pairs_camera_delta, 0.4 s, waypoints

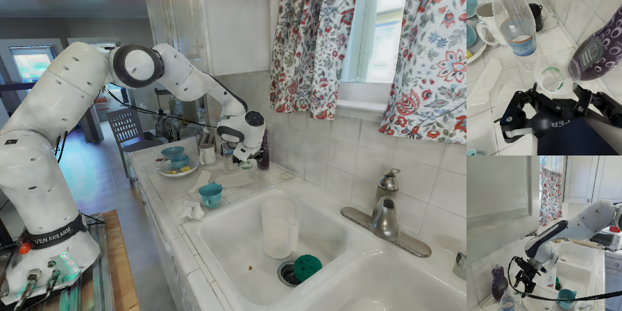R 70 39 1104, -2 50 86, 99 -13 10, 88. Camera 532, -8 -92 -39

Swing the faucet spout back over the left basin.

position x=+34 y=-12 z=-168 rotation rx=-7.3 ry=-12.6 rz=-19.5
